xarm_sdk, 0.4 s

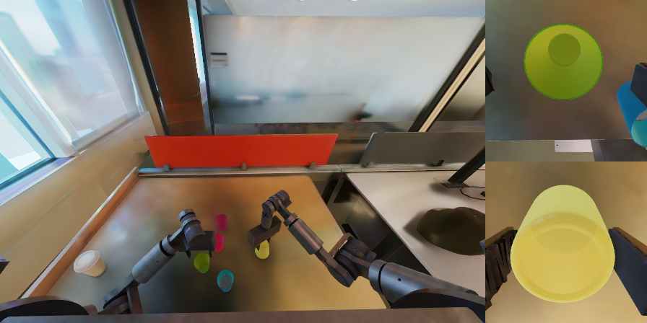R 471 -114 102, 0 0 -100, 50 -86 0, 58. L 411 196 137, 0 -1 -100, 0 -100 1, 96. Base. Camera 55 0 933, 82 -1 -58, -2 -100 0
right.set_servo_cartesian([471.3, -114.2, 101.6, 179.9, 0.0, 30.2])
right.set_gripper_position(518)
left.set_servo_cartesian([410.5, 196.1, 136.9, 179.6, -0.1, 0.1])
left.set_gripper_position(850)
base.move(0.0, 0.0, 0.0)

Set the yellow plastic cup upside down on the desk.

right.set_servo_cartesian([472.7, -115.2, 85.2, 179.5, -0.8, 30.2])
right.set_gripper_position(426)
left.set_servo_cartesian([408.1, 197.7, 100.8, 179.5, -0.1, 0.2])
base.move(-0.1, 0.2, 0.0)
